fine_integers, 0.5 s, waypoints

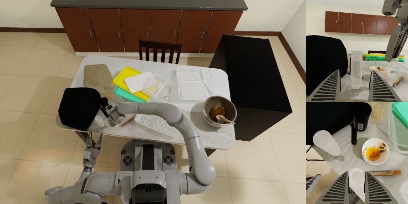R 462 247 119, 28 20 -94, 58 -81 0, 41. L 391 383 79, 99 -9 9, -10 -100 0, 75. Camera -97 4 1322, 52 -3 -85, -1 -100 3
46210,24733,11878,-28505,-9182,-5053,4062,39071,38318,7889,20705,-955,22629,7493

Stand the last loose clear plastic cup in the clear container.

49343,6412,13609,-26544,-12864,-4698,3978,39065,38312,7901,20720,-965,22607,7588
